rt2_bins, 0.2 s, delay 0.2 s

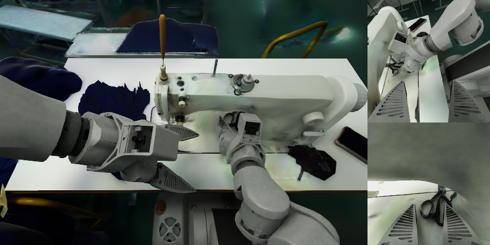R 617 -13 20, 84 -8 -54, -10 -99 0, 67. L 437 128 139, 13 -64 -76, -97 7 -23, 109. Camera 304 145 531, 51 0 -86, 1 -100 0

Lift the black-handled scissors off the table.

0 128 128 127 128 128 128 109 128 128 128 128 128 128 22
